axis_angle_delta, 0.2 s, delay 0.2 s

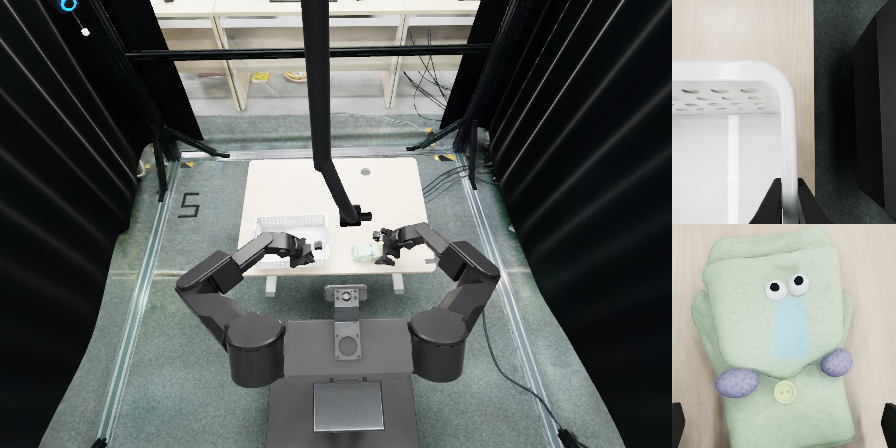R 459 -157 33, 6 60 -80, 100 -10 0, 98. L 404 102 84, 4 -53 -85, -100 -1 -4, 7. Camera -166 32 1279, 52 -2 -85, -3 -100 0

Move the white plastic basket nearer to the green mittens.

right position: 0.0 0.0 0.0; rotation: -0.01 0.35 -0.94 0.1; gripper: 10.0
left position: -0.2 0.3 -0.1; rotation: 0.38 0.26 0.89 0.4; gripper: 0.0
